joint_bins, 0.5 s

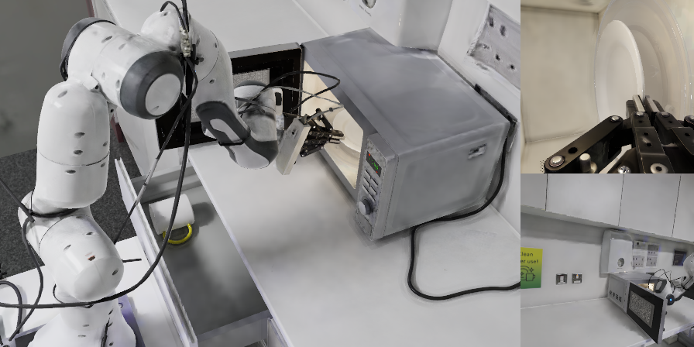R joints 14 15 9 -127 -129 139 55, 652 184 80, 92 -16 -36, -37 0 -93, 5. Camera 1 -807 1080, 30 66 -69, 91 -41 0

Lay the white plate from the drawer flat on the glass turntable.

128 128 128 128 128 129 127 61
